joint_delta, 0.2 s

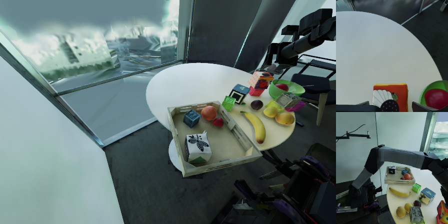R joints -36 131 128 -39 4 4, 470 -360 170, 55 -49 -68, -67 -74 0, 74. Camera 307 422 423, 58 -39 -72, -56 -83 0

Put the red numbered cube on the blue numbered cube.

R499504502501501500500
